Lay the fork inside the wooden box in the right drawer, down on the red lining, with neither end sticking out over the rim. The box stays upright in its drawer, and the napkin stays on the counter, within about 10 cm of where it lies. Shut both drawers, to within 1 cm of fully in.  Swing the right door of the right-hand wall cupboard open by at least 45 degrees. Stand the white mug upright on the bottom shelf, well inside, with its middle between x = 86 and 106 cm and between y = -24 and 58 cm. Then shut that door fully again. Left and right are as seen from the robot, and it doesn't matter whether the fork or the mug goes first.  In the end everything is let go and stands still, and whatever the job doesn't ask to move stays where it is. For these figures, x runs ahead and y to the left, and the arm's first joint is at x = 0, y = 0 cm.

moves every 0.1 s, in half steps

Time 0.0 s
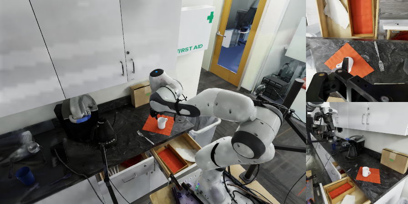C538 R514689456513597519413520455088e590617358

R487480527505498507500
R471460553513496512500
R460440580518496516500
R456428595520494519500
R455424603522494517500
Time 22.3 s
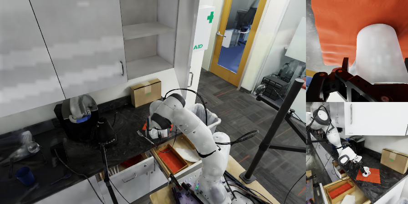C538 R519782539508576565401500513088e519656431

hold
hold
hold
hold
hold
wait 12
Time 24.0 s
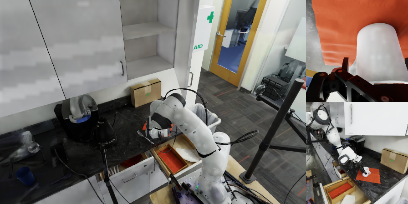C538 R519782539508576565401500513088e519656431

R498500500500500500460
R498500500500500500460
R498500500500500500460
R498500500500500500460
R500500500500500500460
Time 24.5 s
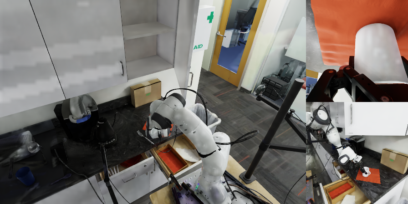C538 R519782539508576565401500513071e519655430

R500500500500500500460
R500500500502500500460
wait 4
R501452494
R503402490
R495354491500488500490
R485324492498478500490
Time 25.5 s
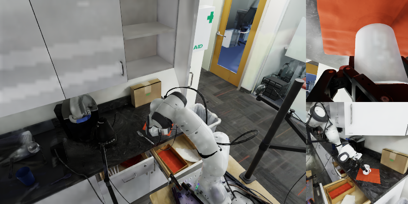C538 R518771540507574567401500511071e522649427

R471324492494464499490
R465332493494452499490
R460340497494446499490
R457342503494442499490
R453338506496444499490
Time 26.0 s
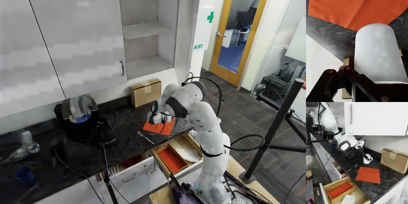C538 R510743541489576565402500482071e540628422

R447332507498446502490
R443328505500452500490
R441330505502454500490
R441332507502460500490
R438336508502464500490
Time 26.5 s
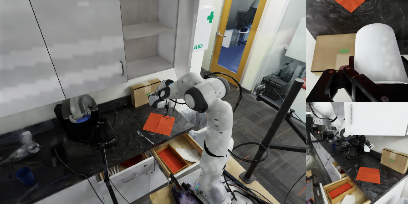C538 R499713542470575559410499455071e560616415

R442338511502468498490
R444340511502472498490
R446342509500478498490
R447342507500484498490
R449342508501492496490
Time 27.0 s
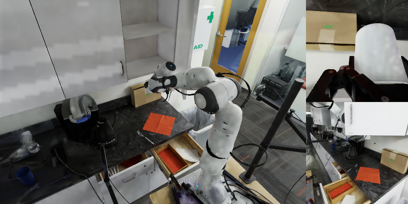C538 R490684541461574554419500442071e569613408

R447342505498502498490
R445342503496510498490
R443342503496514499490
R455384506496514499490
R466428510496512499490
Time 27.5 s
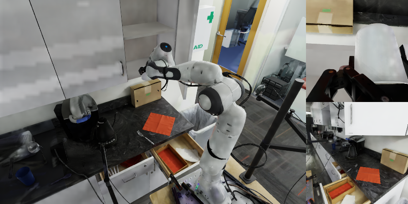C538 R483656539463575555417500444071e572612405

R480472514498508500490
R484496514498506498490
R484504514
R484504514
R484504514
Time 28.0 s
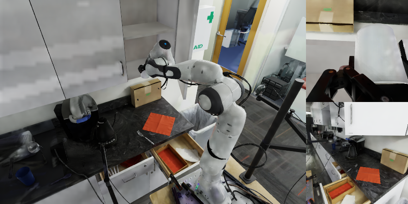C538 R483653539464575555416500445071e571612405

R484502516
R484502514
R486500512
R493498511
R499498506
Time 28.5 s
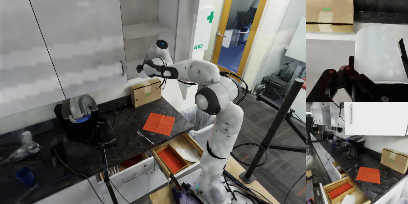C538 R480654541465576555416500446071e569612407

R504498502
R506498499
R504498497
R503500494
R501500494
R501500494
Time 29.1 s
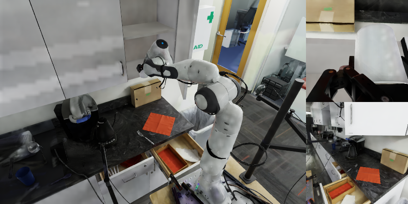C538 R480654542465576556415500447071e569613407

R503500494
R502500496
R502500496
R502500496
R502500496
R502500496
R502502496
R502502496
R502504496
R500502498
R500502498
hold
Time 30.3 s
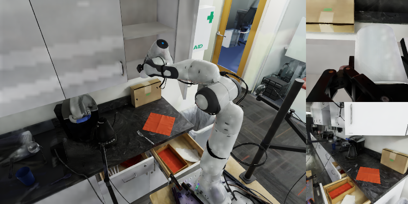C538 R481654541465576555415500447071e568613408

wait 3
R486500529
R477504558502502502490
R465506584
R454506607504502502490
R448508622
R443510628504504502490
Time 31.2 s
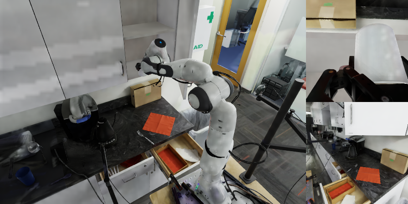C538 R477655551465575557415500448071e562616414

R443510628
R444512626
R444512624502502502490
R453508597
R457516587500500500490
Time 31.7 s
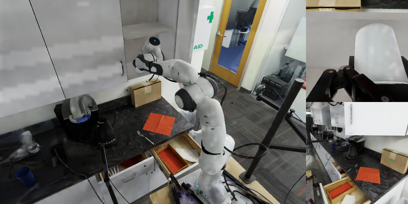C538 R471656568467574559413501450071e550625427

R458522575
R461524570496500501490
R464526564
R468524558
R471522551498500504490
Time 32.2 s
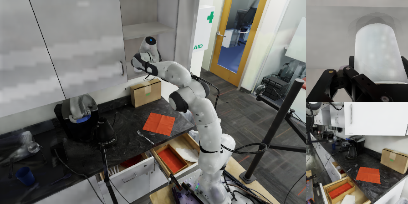C538 R467660576469575558413502451071e544634435

R472520543
R475516535
R478518527495498505490
R483522522495498505490
R485526520495500505490
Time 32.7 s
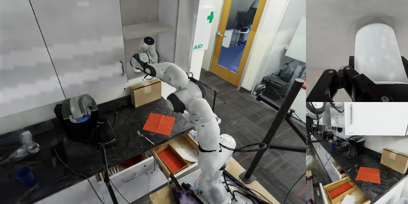C538 R466661579470576558413503451071e542639439

R486526518497500506490
R486524514497500506490
R486518514497500506490
R488514515497500508490
R488512515497500508490
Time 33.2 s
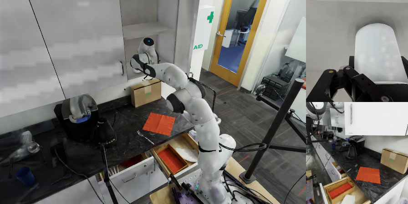C538 R466663579470576558413503451071e542640440

R488510515497500508490
R488510515497500508490
R490510513
R493508509
R495506505
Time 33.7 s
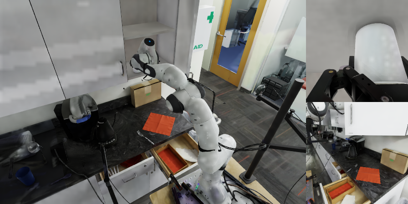C538 R464664581468575558412500452071e542642442

R496506499
R498506498
R499506496
R501506496
R501506496
R501506496
R501506496
R501506496
R501506496
R501506496
R501506496
R501506496
R501506496
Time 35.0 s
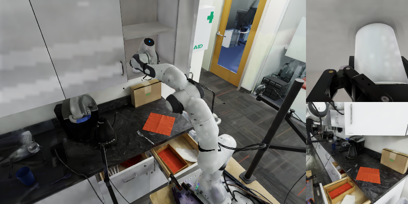C538 R464664582468575558413500452071e541643442

R501506496498498498516
R501506496498498498516
R501506496498498498516
R502498502502500500510
R503490504
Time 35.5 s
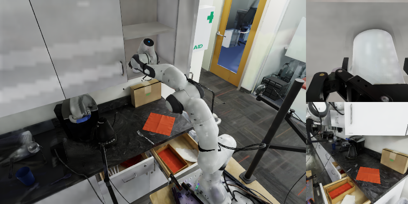C538 R464666580468577555413499451087e541643442

R503488504
R503488504
R503488504
R505490505
R506494503
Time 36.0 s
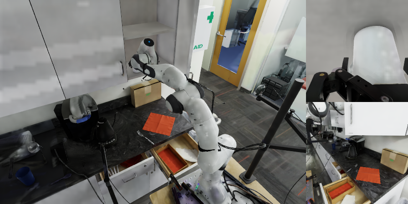C538 R464665581468576557413499451087e541642442

R504496501
R518476472
R531454445
R546434407
R556422374498498498500
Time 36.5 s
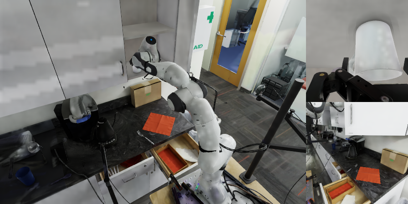C538 R467657577467574558413499451087e544636437

R556434364499494496500
R553454366497492496500
R548472373497492496500
R538492404497492496500
R533492412499492496500
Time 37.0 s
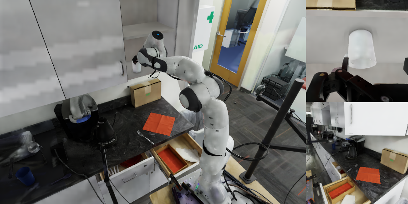C538 R474646557464575555415498447087e556619419

R531488413501490496500
R532478409501488494500
R526478423501490496500
R528476419501490496500
R531476415501488494500
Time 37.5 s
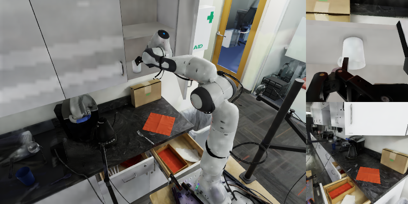C538 R479642544460575553419498442087e566614410

R532476405499486494500
R526482421499490494500
R531482417499490494500
R535482414499490492500
R537482412499490492500
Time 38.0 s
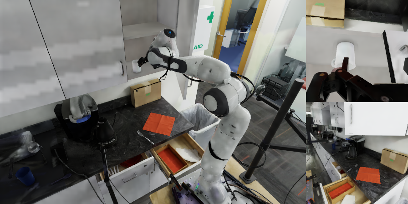C538 R483638530457576549423498436087e577611401

R532484425499492492500
R531486433499494494500
R529490443499496494500
R526494451499496494500
R523494459501498492500e522500469
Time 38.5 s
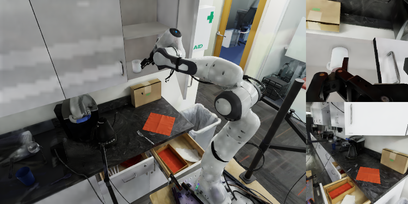C538 R488636519455577546426497433087e585610395

R521494464501498492500e518500472
R520494472501500492500
R519494480501500494500
R520494484501502494500
R520494484501502494500
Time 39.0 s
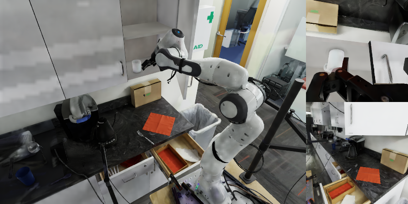C538 R489635514454577545427497431087e589610391

R520494484501502492500
R517494490501502492500
R517494496501502492500
R514494502503504492500
R511496505503504492500
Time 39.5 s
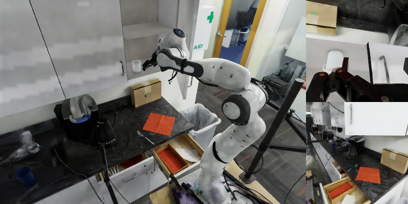C538 R490635512454577544428497431087e590610389

R511496505503504492500
R511496505503504494500
R509496505501504496500
R505494505
R502494502
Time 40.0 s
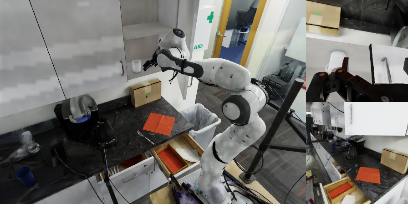C538 R492635512457578545428500431087e590610389

R500494502
R498494502
R498496504
R498498504
R498500504
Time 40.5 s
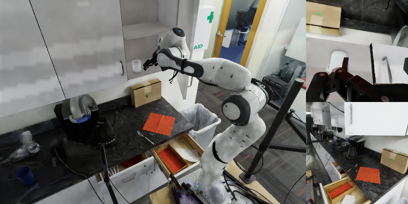C538 R492634512457578546427499432087e590610389

R498502504
R498502504
R496502503
R498502504
R498502504
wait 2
R513494475500498500460
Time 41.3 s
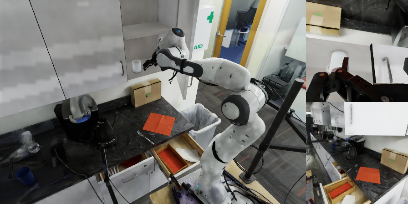C538 R492634513457578546427500432085e590610389

R529492449500498498460
R544488423498496498460
R557488402498496500460
R566492393500496500460
R570498390500498500460
